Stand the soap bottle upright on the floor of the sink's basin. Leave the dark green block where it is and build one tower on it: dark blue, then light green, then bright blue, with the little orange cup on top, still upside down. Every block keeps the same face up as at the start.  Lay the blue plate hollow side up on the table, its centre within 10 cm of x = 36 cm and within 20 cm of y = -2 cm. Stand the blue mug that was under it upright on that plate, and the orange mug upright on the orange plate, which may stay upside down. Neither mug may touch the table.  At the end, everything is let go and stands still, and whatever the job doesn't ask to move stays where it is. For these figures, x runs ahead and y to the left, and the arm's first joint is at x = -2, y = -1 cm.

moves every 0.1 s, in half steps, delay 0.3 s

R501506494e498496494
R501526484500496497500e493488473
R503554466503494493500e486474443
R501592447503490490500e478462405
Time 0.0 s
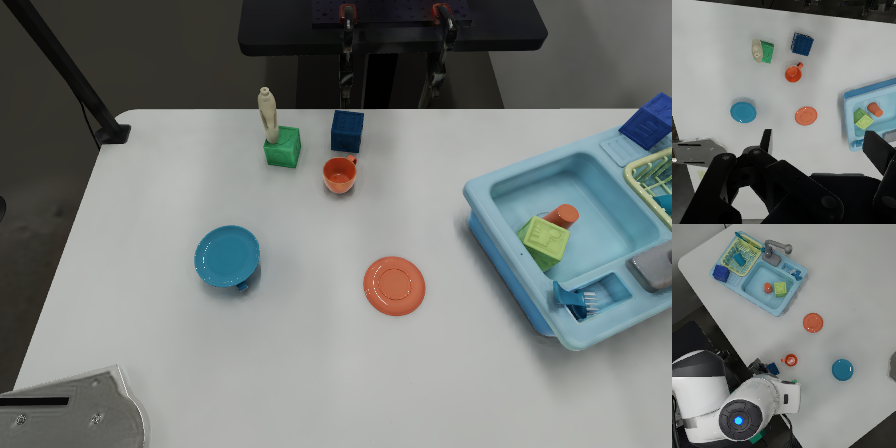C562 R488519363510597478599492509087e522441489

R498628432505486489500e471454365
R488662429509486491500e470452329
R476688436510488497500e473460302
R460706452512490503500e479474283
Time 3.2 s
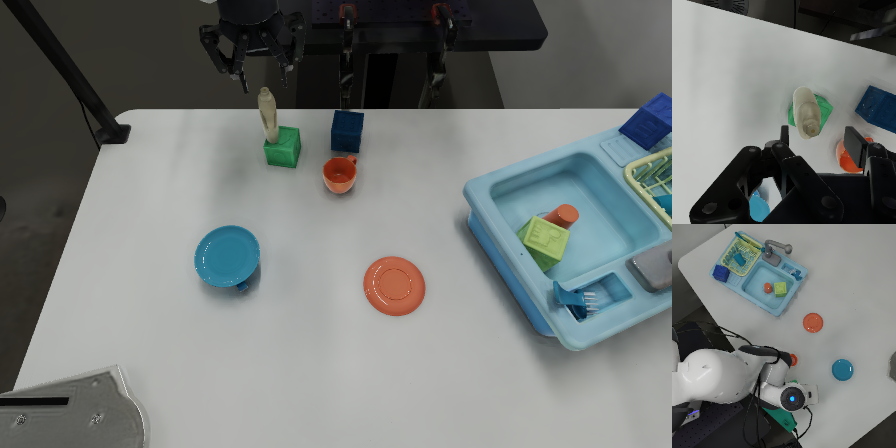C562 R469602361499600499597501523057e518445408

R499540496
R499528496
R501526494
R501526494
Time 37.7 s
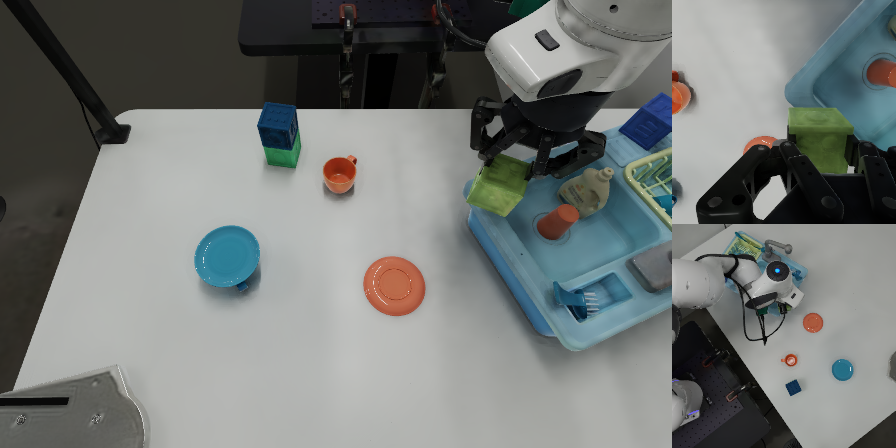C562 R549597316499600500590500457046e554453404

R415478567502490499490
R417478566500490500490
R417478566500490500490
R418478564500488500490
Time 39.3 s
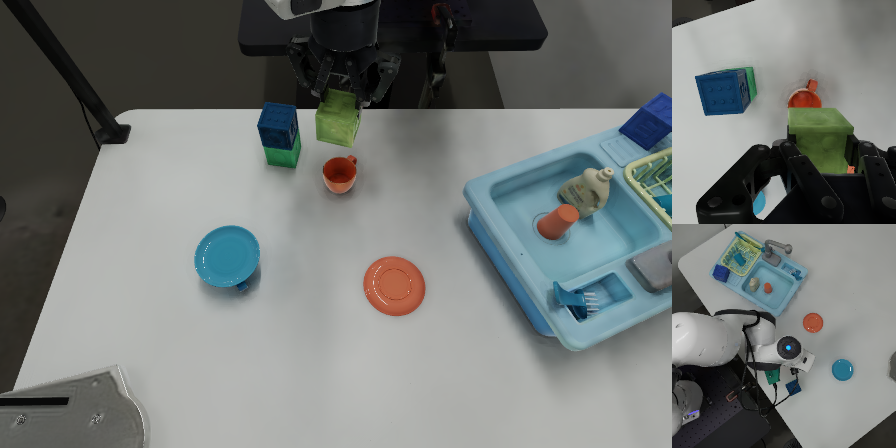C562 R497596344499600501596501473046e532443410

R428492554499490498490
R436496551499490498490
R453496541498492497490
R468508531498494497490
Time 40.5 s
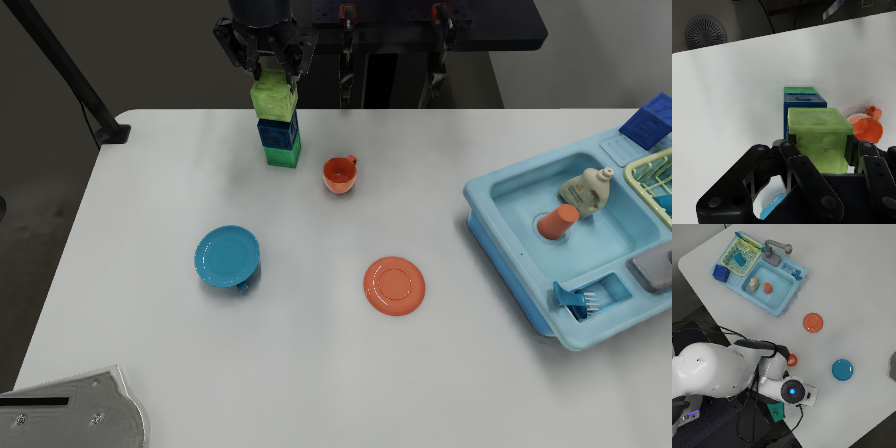C562 R474600359500600500598500482046e521444409

R495518496
R495514496
R495508496
R495504496
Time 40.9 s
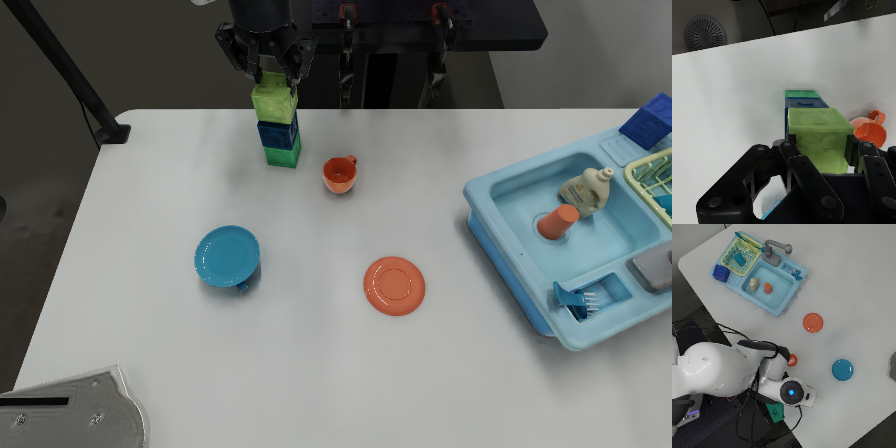C562 R474602360501600500598499482046e520445407

R496500495
R496498495
R496498495
R496498495
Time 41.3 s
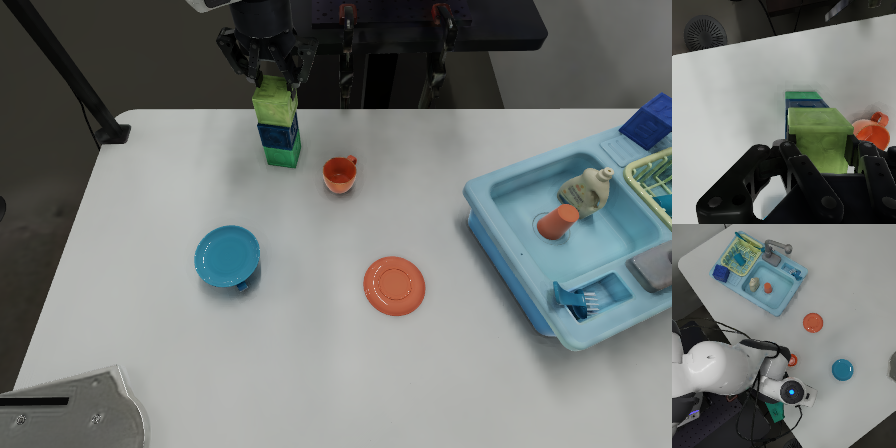C562 R473604360500600501598500482046e520446406

hold
hold
hold
hold
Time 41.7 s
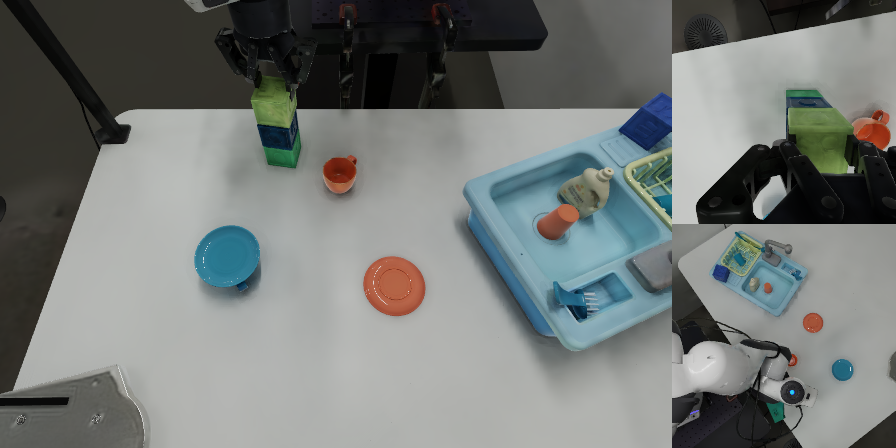C562 R473604359500600500598500482046e520446406

hold
R501500502500498500526
R501500502500498500526
R501500502500498500526
R500500503500500500519
R501478502500500500510
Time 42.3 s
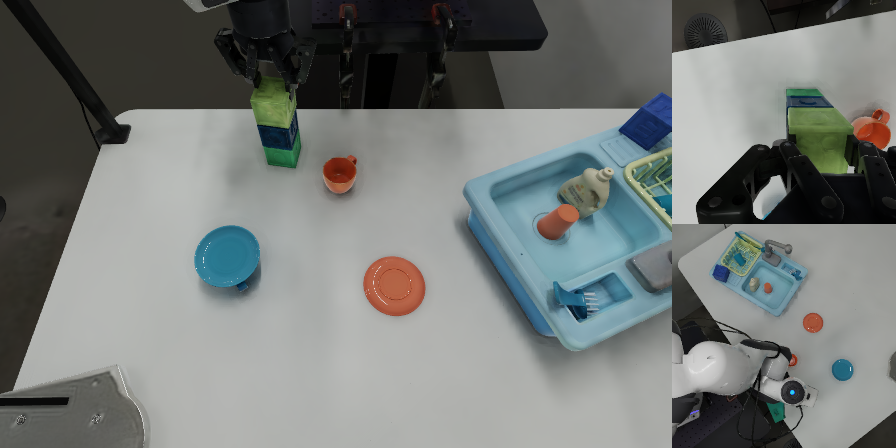C562 R473603359500600500598500482049e520446406

R501454502
R524416500
R552384500500498500500
R591390503501494494500
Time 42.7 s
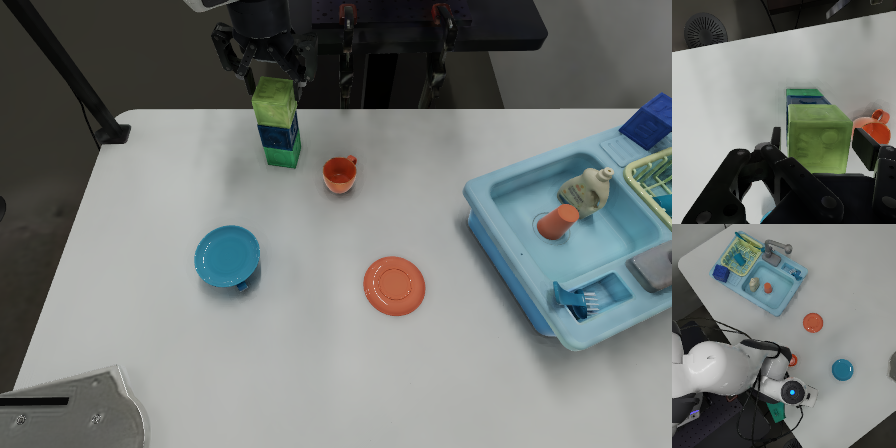C562 R472603359500600500598500483072e520445407

R620410512500492490500
R631444521499490488500
R626468524500490490500
R622486525503490490500
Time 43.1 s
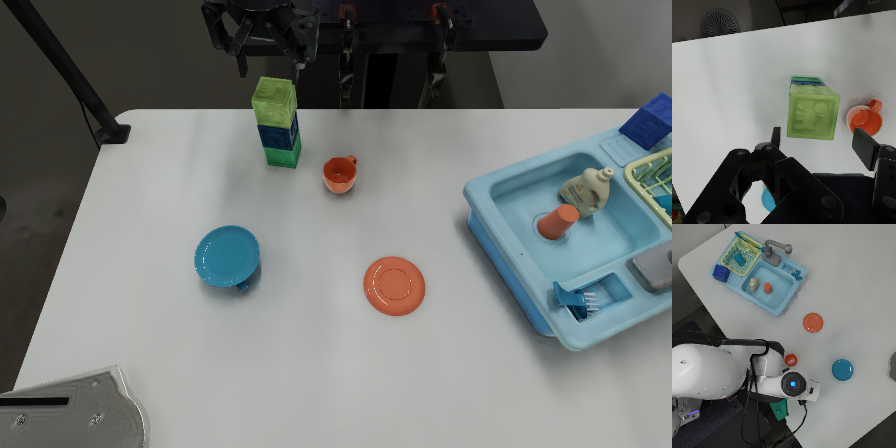C562 R475591355495600500599505487072e523440416

R617492521503490493500
R613496517504490495500
R611496513503488498500
R610496512503488498500
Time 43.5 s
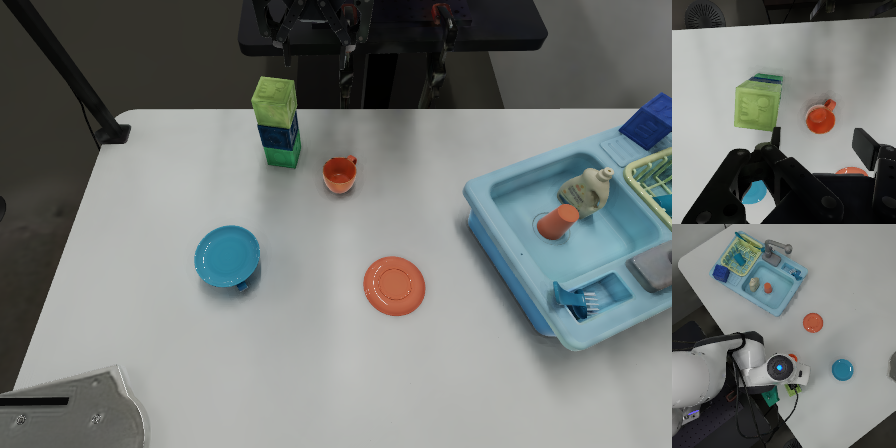C562 R491586355498600499600502495072e523436427

R610496512502488499500
R607496511500490497500
R607496511500490497500
R604496511499490498500
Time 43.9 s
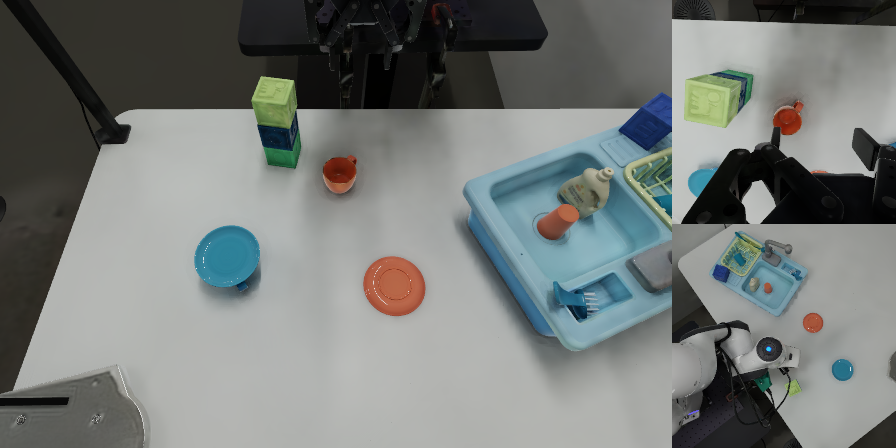C562 R507587354499600500600501503072e525435429

R604498511499490498500
R604498511500490500500
R604498511500490500500
R603500509500490500500
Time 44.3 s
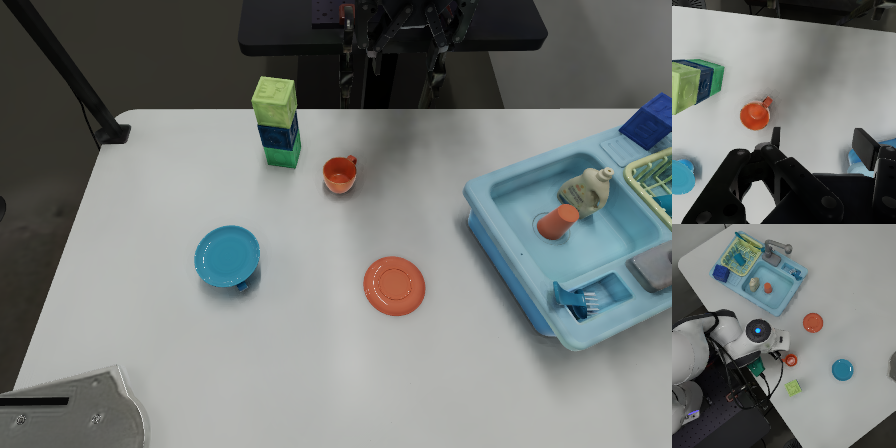C562 R522587354499600500599501511072e527435429

R601500506500490500500
R598502503500492500500
R598502498500492500500
R596506497501492502505
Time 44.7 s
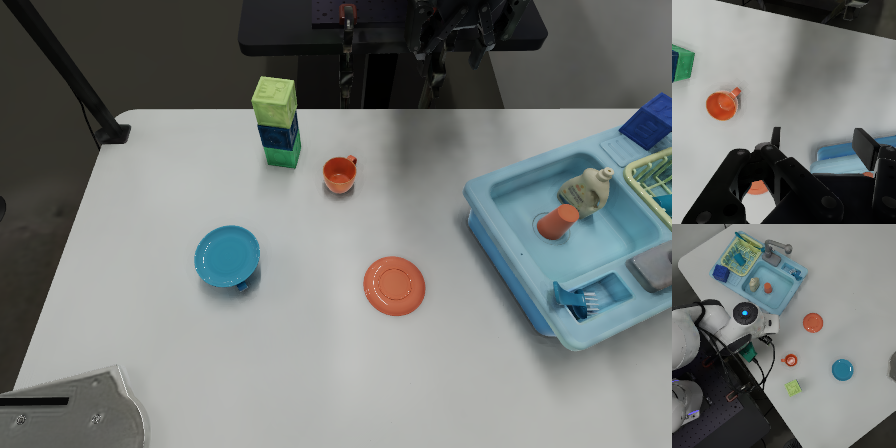C562 R537587354500600500598500520072e531435429

R595508495501492502505
R595510495502492503500
R595512495502492503500
R595512495504492505500
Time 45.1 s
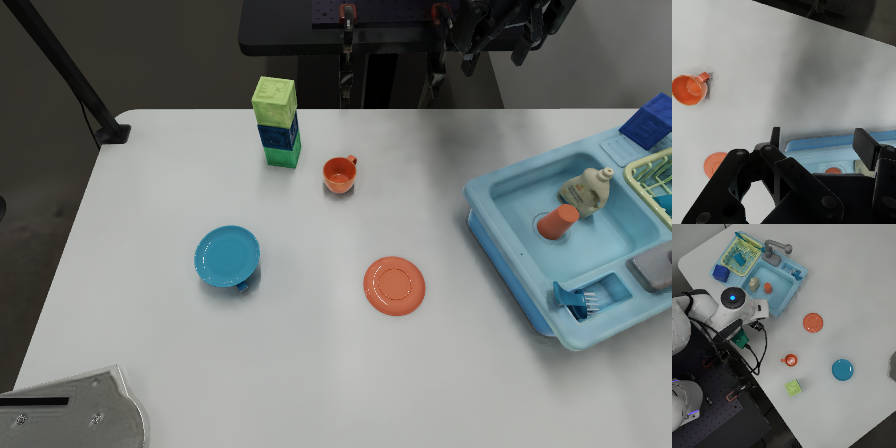C562 R552587353501600499596499527075e535435429

R596512497505492504500
R595512498505492504500
R595512498505490504500
R594512501506490505500
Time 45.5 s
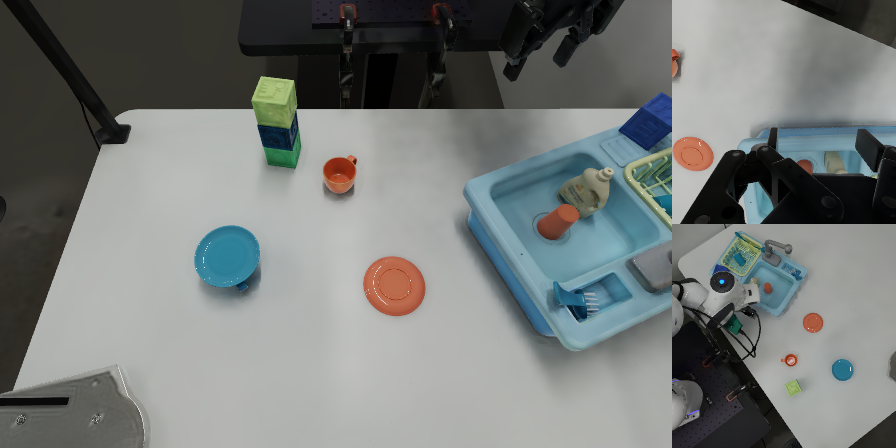C562 R567587352501600497594500535077e541437427

R594510501506492505500
R594510501506492505500
R594510501506492505500
R593510502506492505500
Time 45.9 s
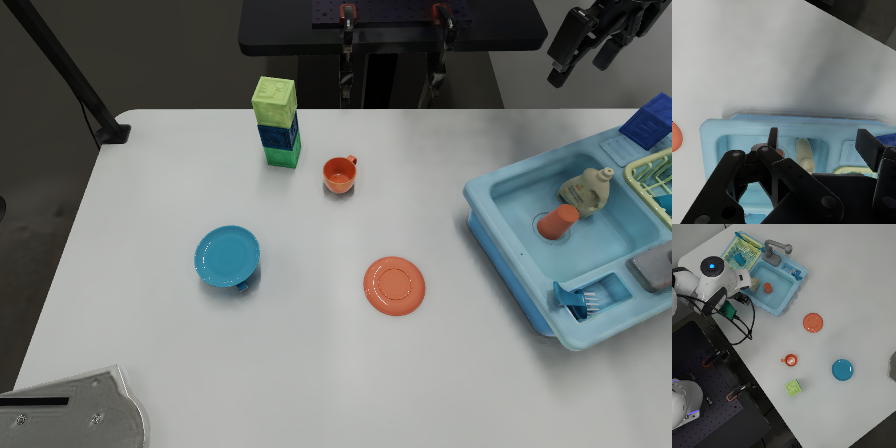C562 R582588351502600497591500542077e547439425

R594510501506492505500
R593510499507492507500
R589510500507492507500
R564510500506496505500
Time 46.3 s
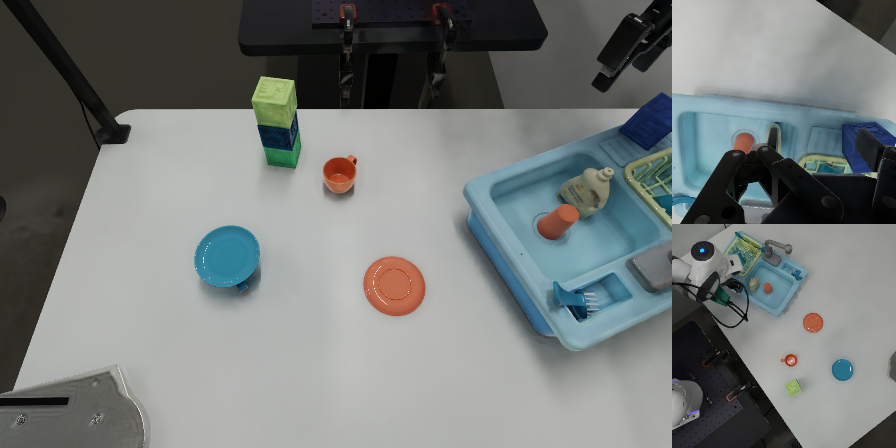C562 R596588350502600497587500549077e553441423

R554510500506498505500
R546510502505498506500
R542506504505498506500
R539506506505500506500
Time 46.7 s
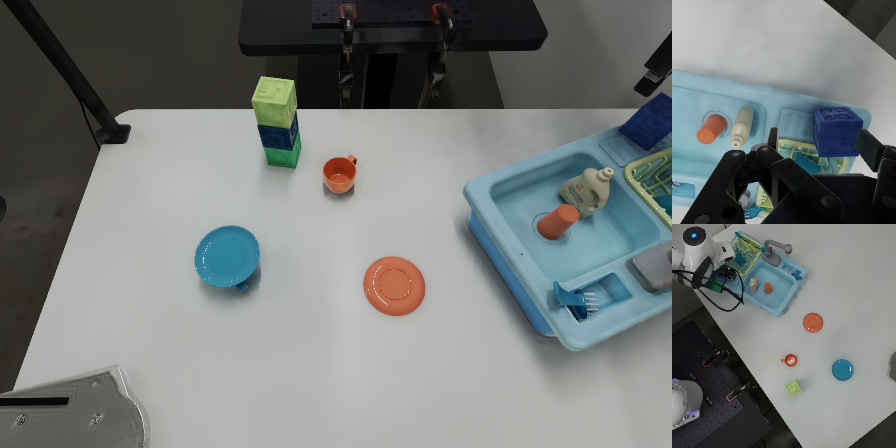C562 R610589349503600497583499555077e559444421

R525504507506502508500
R519504506506502508500
R516504505505502506500
R516502505505502506500
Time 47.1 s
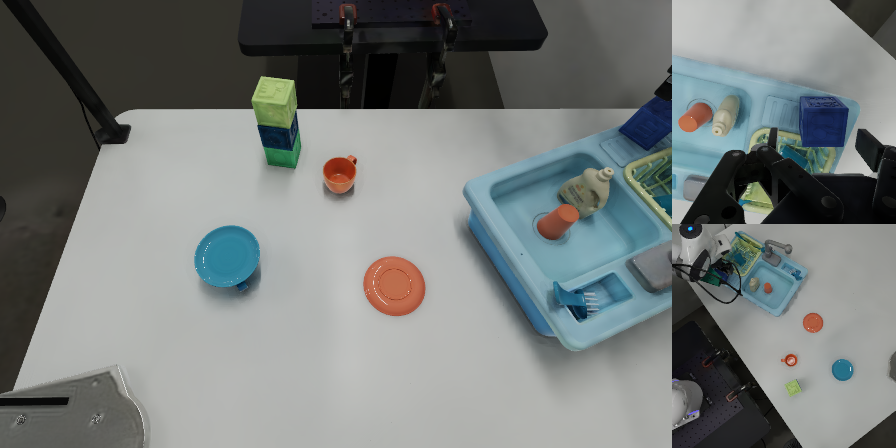C562 R616590349503600497582499558077e562447420

R516502508505502506500
R516502508505502506500
R516502508505502506500
R511504509505502506500
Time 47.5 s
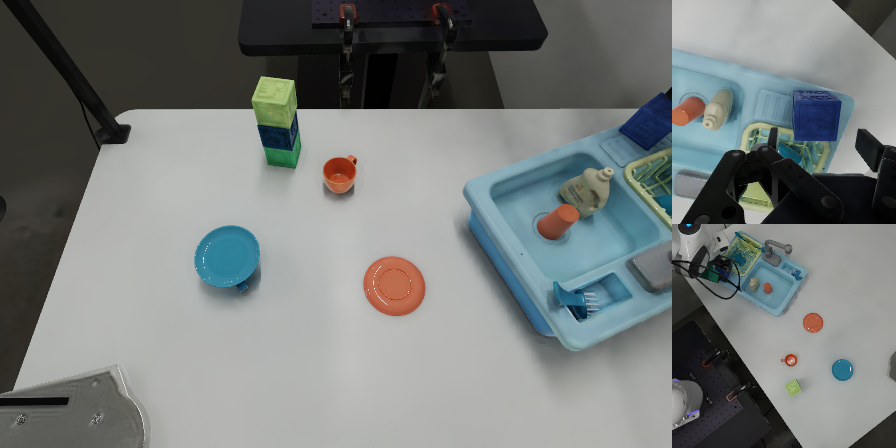C562 R620590348503600498581499559077e564448419

R504504509506504508500
R499502508506504508500
R497502510505504506500
R496500508505504506500
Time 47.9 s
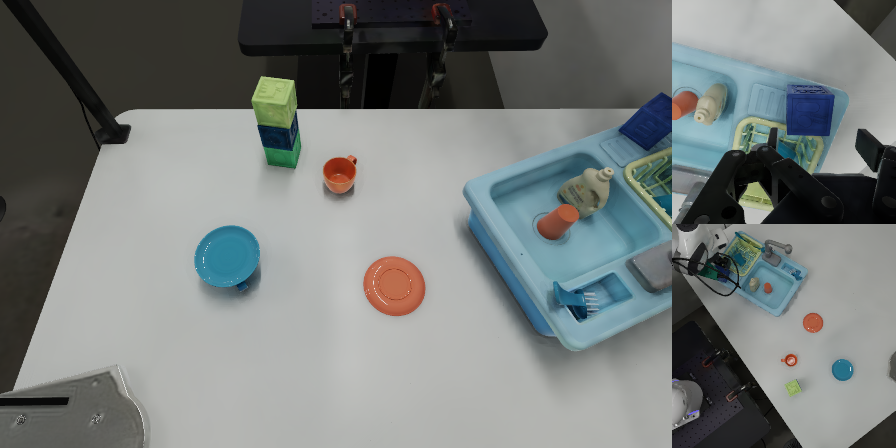C562 R622590348503600498580499560077e565448419

R494500509505504506500
R496500508502504506500
R498500504
R496500501
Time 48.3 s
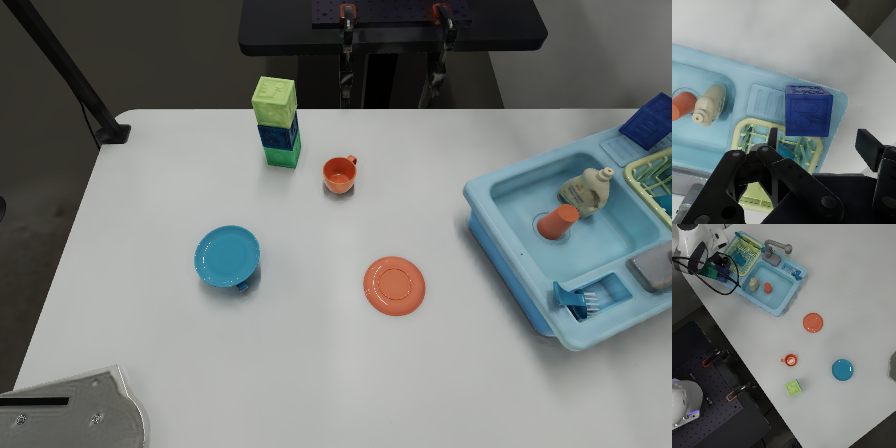C562 R623590348502600499580499560077e565449418

R493500497
R493500493
R494500495
R498500497
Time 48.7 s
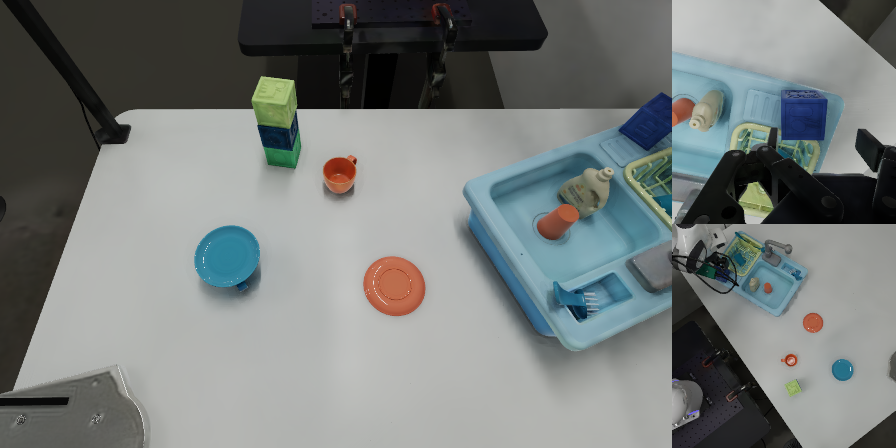C562 R623590350501600500581499558077e565449419

hold
hold
hold
hold
